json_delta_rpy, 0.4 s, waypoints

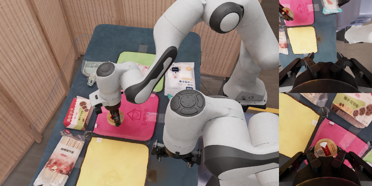R 573 94 67, -2 1 -100, 53 -84 -2, 75. L 280 335 299, -2 -1 -100, -100 0 2, 85. Camera 310 639 1036, 15 -58 -80, -97 -23 -1

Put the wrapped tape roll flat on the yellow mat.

{"right": {"position": {"x": -28.9, "y": 46.0, "z": -0.4}, "rotation": {"roll": -0.8, "pitch": -0.6, "yaw": 4.0}, "grip": 0.41}, "left": {"position": {"x": -9.8, "y": 5.0, "z": -2.8}, "rotation": {"roll": 0.4, "pitch": 0.2, "yaw": -0.7}}}
